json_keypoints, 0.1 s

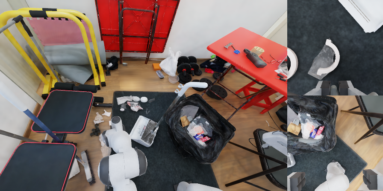R 152 -472 694, 0 0 -100, -76 -64 0, 78. L 560 272 66, 0 -1 -100, -97 -25 1, 11. Camera 177 237 1203, 56 -21 -80, -17 -98 13
{"right": {"points": [151.7, -471.2, 814.1, 189.2, -440.0, 694.0, 114.3, -503.1, 694.2]}, "left": {"points": [560.5, 273.3, 186.3, 545.3, 268.4, 66.4, 574.8, 276.1, 66.2]}}

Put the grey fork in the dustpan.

{"right": {"points": [151.8, -471.2, 814.0, 189.4, -440.1, 694.0, 114.3, -503.1, 694.1]}, "left": {"points": [561.0, 272.9, 190.2, 547.1, 269.1, 70.3, 572.6, 275.9, 70.0]}}
